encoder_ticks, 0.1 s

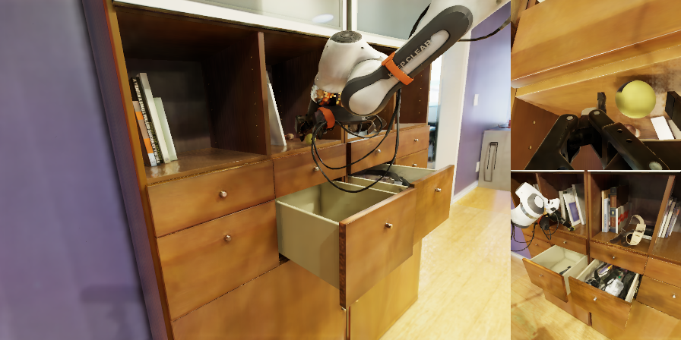R joints -7 4 16 -116 -42 155 57, 700 89 380, 65 -16 -74, 24 97 0, 62. Camera -10 614 474, 90 -39 -22, -41 -91 -8
1970,2092,2230,723,1570,3809,2691,62

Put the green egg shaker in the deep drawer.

1969,2112,2228,736,1555,3816,2701,62
